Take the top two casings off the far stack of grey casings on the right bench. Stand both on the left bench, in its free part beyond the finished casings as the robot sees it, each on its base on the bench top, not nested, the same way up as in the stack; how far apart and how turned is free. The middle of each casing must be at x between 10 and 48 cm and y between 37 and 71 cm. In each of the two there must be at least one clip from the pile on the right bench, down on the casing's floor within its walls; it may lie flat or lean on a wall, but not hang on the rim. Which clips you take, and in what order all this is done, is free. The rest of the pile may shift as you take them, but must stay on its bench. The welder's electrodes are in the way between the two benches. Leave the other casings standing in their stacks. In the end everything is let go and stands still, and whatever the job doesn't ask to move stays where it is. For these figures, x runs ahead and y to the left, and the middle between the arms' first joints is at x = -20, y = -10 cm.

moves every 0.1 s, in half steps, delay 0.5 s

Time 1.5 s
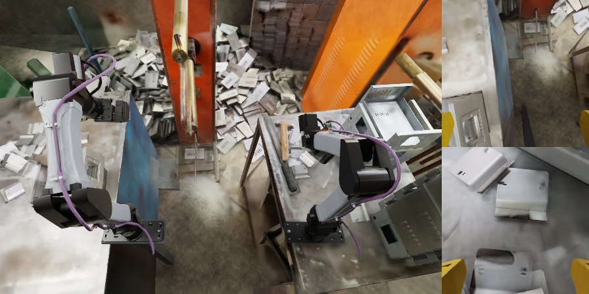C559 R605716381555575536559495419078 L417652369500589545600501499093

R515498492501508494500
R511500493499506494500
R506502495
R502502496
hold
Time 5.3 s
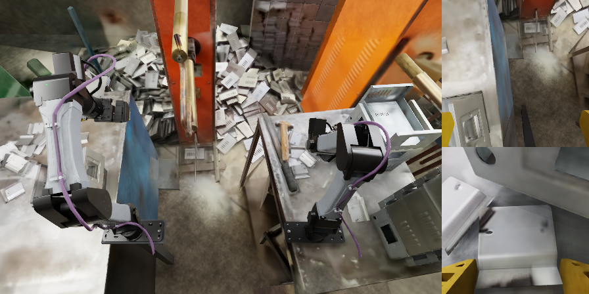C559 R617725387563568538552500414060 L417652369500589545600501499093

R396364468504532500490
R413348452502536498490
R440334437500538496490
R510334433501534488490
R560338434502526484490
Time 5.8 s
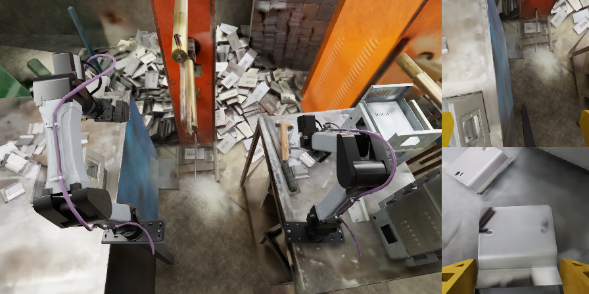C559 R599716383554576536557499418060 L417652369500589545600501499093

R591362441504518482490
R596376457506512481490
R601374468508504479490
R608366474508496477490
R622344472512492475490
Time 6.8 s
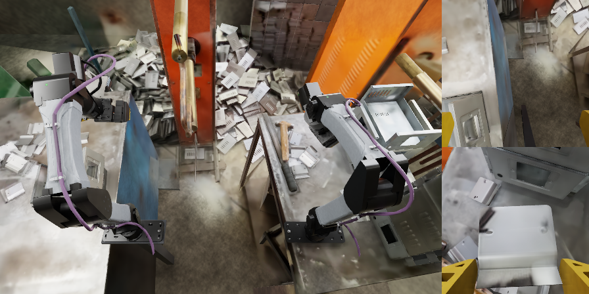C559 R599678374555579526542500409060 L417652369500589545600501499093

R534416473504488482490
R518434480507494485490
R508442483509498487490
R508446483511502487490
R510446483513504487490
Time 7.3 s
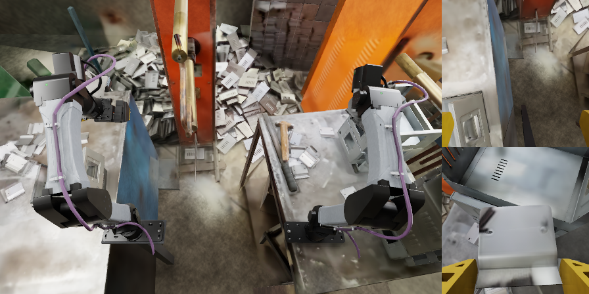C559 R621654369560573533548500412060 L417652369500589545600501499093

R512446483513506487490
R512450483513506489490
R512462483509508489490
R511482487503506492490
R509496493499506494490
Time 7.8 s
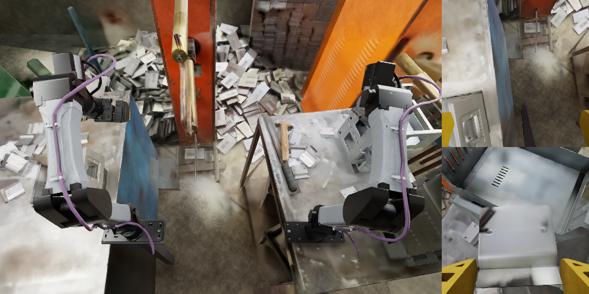C559 R622652368558574534553498415060 L417652369500589545600501499093

R504504500
R502504502
R500506502
R498506504
R498506504
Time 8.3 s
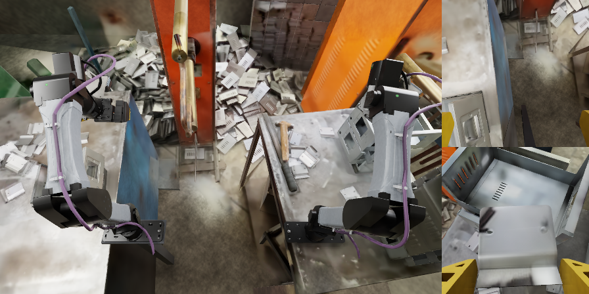C559 R623645366563568538551500414060 L417652369500589545600501499093

R498506504
R498506504
R498506504
R498506504
R498506502
R512518523497500508490
R528530543493500515490
R549544572488498525490
R559544593489494531490
R553534587493488531490
R539530573495484529490
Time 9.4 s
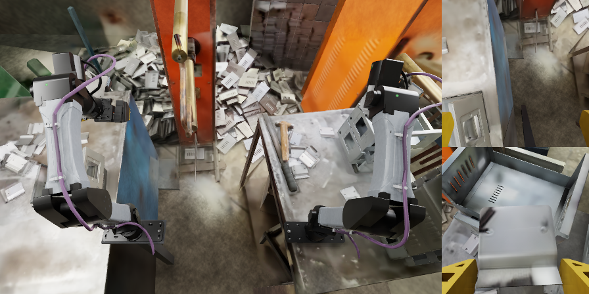C559 R624645366564568536550499414060 L417652369500589545600501499093

R542534558493482529490
R553540553489482531490
R568556544485480534490
R573570531483476536490
R550568517487476531490
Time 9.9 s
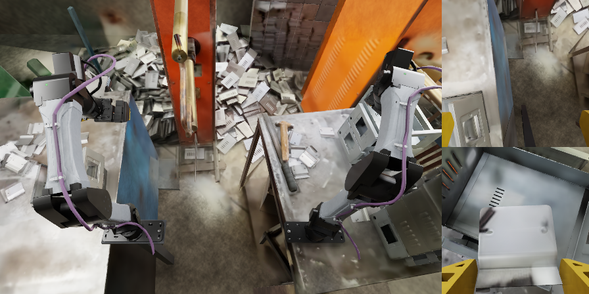C559 R637656380554580525546497411060 L417652369500589545600501499093

R525558512492478525490
R499546512498480516490
R491542513501482512490
R489536513501486510490
R489522515505488508490
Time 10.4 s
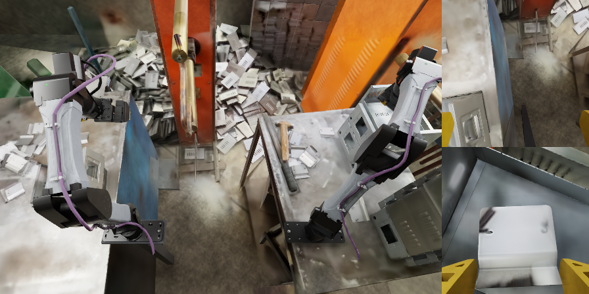C559 R655668388539590519549497413060 L417652369500589545600501499093

R494504517507490505514
R493504515507490505513
R493504513505490506509
R493504513505490506500
R495504509504492504500
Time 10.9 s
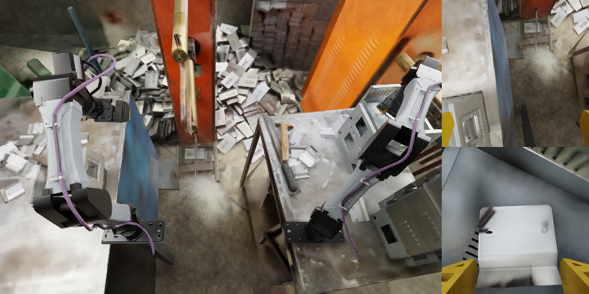C559 R656675387533593517553497415060 L417652369500589545600501499093

R497504506
R498504502
hold
hold
R502496496
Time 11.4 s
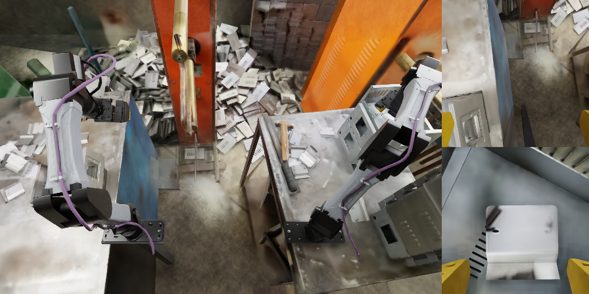C559 R655675389531593520556499417071 L417652369500589545600501499093

R502496496
R500496496
R500496498
R500496498
R500494498
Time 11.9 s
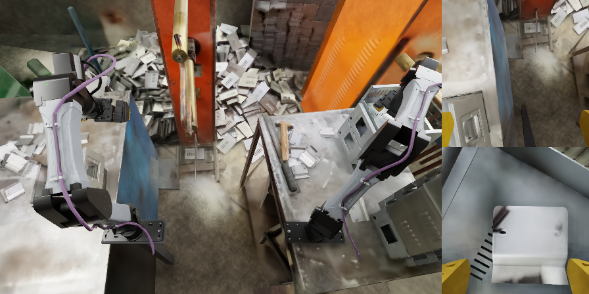C559 R655677389529593521557500418071 L417652369500589545600501499093

R500494498
R500494498
R500496498
R500496498
R500468498
R500442496502504498500
R497402488507512489500
R492390477507520485500
R485404449502532484500
R483404427504542480500
R480422418502544480500
R482434415504544480500
R487462403502548482500
R490488394498552484500
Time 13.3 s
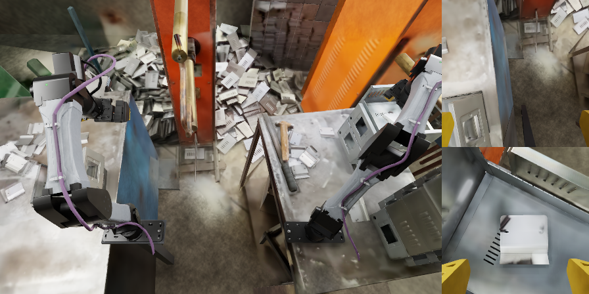C559 R656661389537589527554503416071 L417652369500589545600501499093

R494506398498552484500
R499510406502552480500
R506530439502538482500
R513544471504526483500
R518552496505516485500
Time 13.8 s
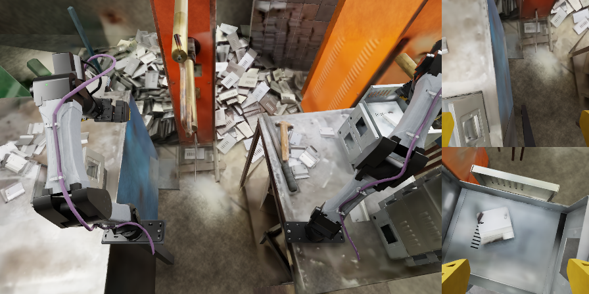C559 R652647371553583518530501405071 L417652369500589545600501499093

R519554508505512487500
R519540512507510487500
R517528510509508487500
R515508509509508487500
R513496507507508489500
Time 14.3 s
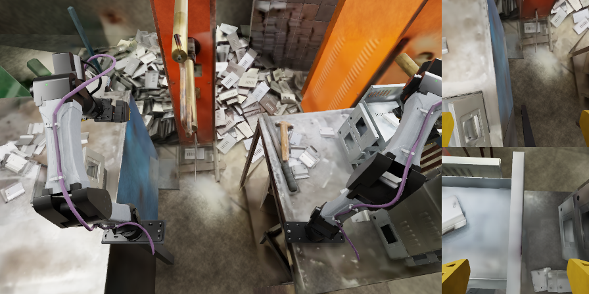C559 R649656358558581505513497401071 L417652369500589545600501499093

R513488505505506489500
R510490501503506492500
R508492501501506492500
R506494499501506492500
R506494499499506494500
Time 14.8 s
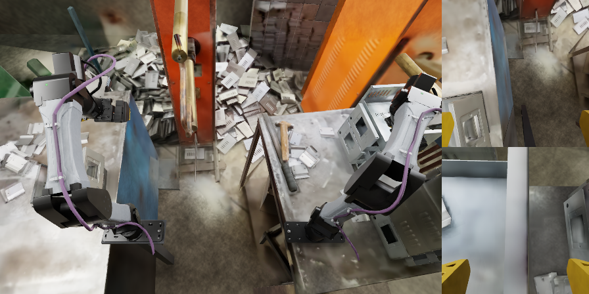C559 R650664359560580506512499401071 L417652369500589545600501499093

R504498498
hold
hold
hold
hold
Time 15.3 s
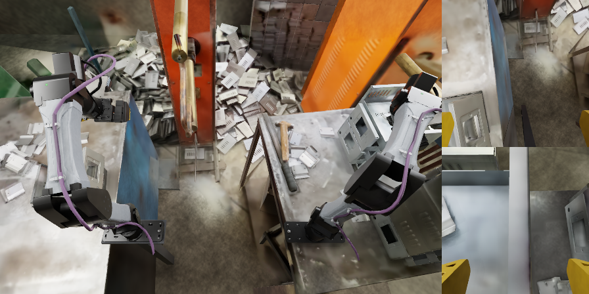C559 R651663359562578506509500400071 L417652369500589545600501499093

hold
hold
hold
hold
R500502500500498502460
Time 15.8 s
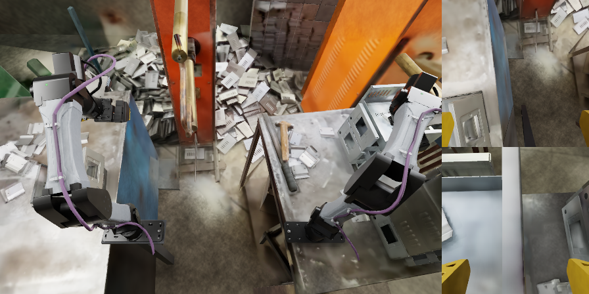C559 R651663359563577505508500400071 L417652369500589545600501499093

R500500500500500502460
R500500500500500502460
R500500502500500502467
R500500500500500500478
R500502500500500502489
R500500500500500502489
R500500500500500502489
R500476500
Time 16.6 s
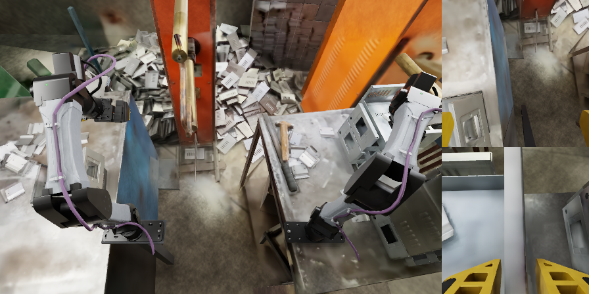C559 R651663359563577505508500400017 L417652369500589545600501499093

R500450502
R500422500
R498400500
R476394498509498493490
R454394500513494491490
R415418496513488491490
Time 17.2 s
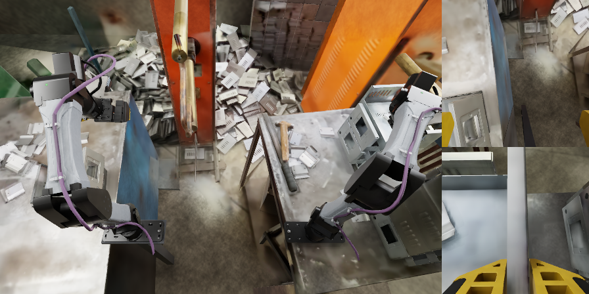C559 R651662359562578503508498400012 L417652369500589545600501499093

R389436495513484491490
R378448486517466490490
R379448473521452488490
R388454469523434490490
R395462478523418492490
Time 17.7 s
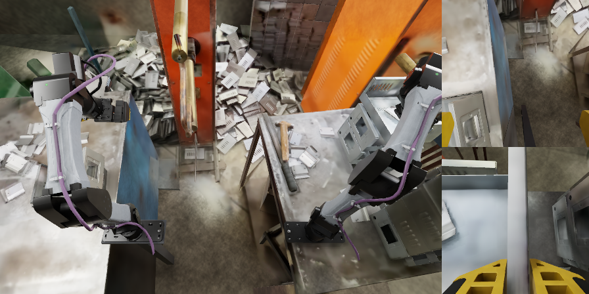C559 R644649359558581503514493401012 L417652369500589545600501499093

R395474496522404496490
R391478513522396498490
R382484523524394500490
R374488528528394501490
R363502521529400505490
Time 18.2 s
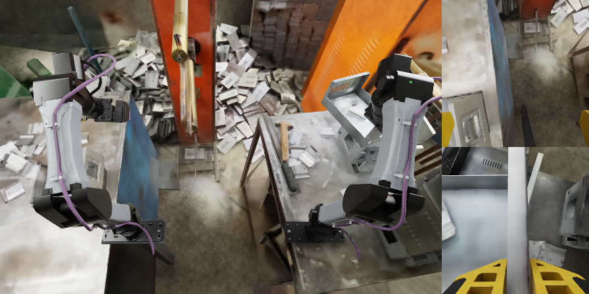C559 R618646353553582523549493413012 L417652369500589545600501499093

R359512514529404507490
R358524508529418509490
R362532503529430513490
R382528507530450517490
R409518513530474519490
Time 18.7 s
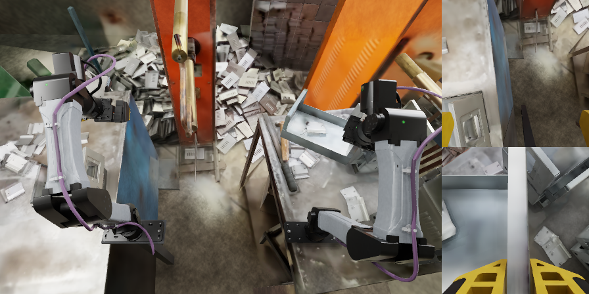C559 R596650347527584546591493459012 L417652369500589545600501499093

R411520515530490521490
R401528514532496523490
R376550506529504527490 L522518494504506500460
R364564503527516532490 L543534486510510499460
R356570508527542532490 L576556477518518498477
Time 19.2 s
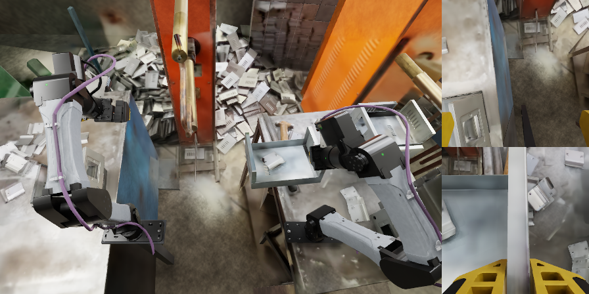C559 R572664339500586551599492514012 L417652369500589545600501499093

R349576515527560534490 L592552475530520499500
R343578521530584537490 L583540484536516499500
R345580523534596539490 L566528498536510497500
R338562524534592541490 L557534503534508495500
R325542523536580543490 L558550496534510495500
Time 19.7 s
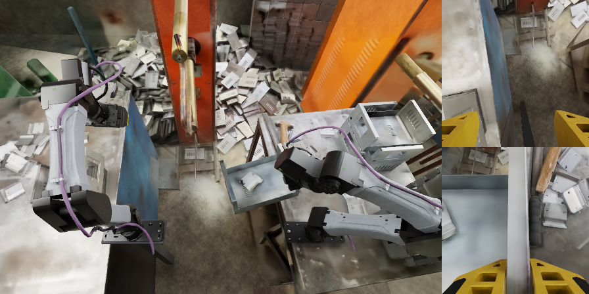C559 R553681333499585553596485526012 L424661365504591542600499492052

R323516523534556541490 L556570481535514493500
R335502520529536533490 L556576473537516490500
R375488518524518520490 L542558482537512490500
R413478514519506510490 L534536495533508489500
R465470513518502500490 L519504514527500491500
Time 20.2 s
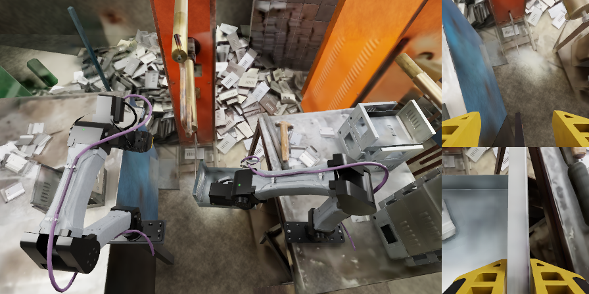C559 R524705332526581552596482479012 L441675358514585551597499476051

R497468514518500496490 L508486521521496492500
R509468515516502494490 L504478524518494494500
R509468515516502496490 L502482520514494497500
R506468516516502498490 L499486514512494497500
R502470516516500500490 L499488512510496497500
